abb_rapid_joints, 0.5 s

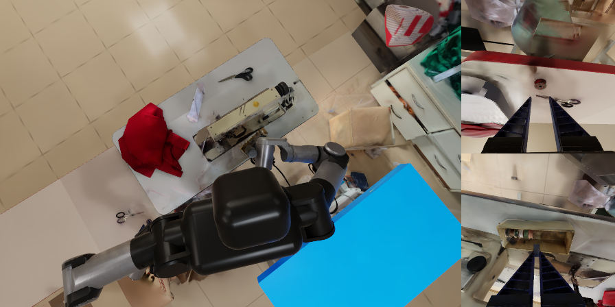R joints -33 -48 52 -136 -30 98 133, 282 -155 77, 24 -6 -97, -49 85 -18, 10. L joints 33 90 -66 -115 -61 49 108, -4 484 -1, 36 20 -91, -50 87 0, 35. Camera 145 2 1131, 10 -3 -99, -22 -98 1
T_ROB_R: MoveAbsJ [-33.1,-48.5,51.6,-135.5,-29.8,98.3,133.3], vmax, fine, tool0;
T_ROB_R: g_MoveTo 10.4;
T_ROB_L: MoveAbsJ [33.1,90.0,-65.8,-115.0,-60.7,49.5,107.5], vmax, fine, tool0;
T_ROB_L: g_MoveTo 35.1;

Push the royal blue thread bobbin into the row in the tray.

T_ROB_R: MoveAbsJ [-32.9,-43.6,62.1,-128.6,-16.7,98.3,134.8], vmax, fine, tool0;
T_ROB_R: g_MoveTo 6.9;
T_ROB_L: g_MoveTo 34.7;
